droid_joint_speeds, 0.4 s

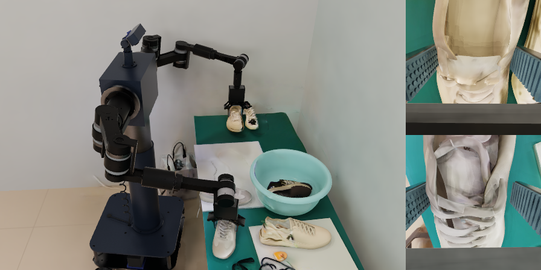R joints -12 26 -70 104 75 -81, 478 -453 51, 2 25 -97, 99 -11 0, 82. L joints 7 37 -71 97 -85 64, 486 466 44, -1 8 -100, 99 13 0, 72. Camera 491 -1561 1277, -8 82 -56, 99 10 0

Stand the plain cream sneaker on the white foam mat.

[0.12, -0.07, -0.05, 0.01, 0.11, 0.01, 0.00, -0.12, 0.02, -0.06, -0.03, -0.13, -0.17, 0.63]
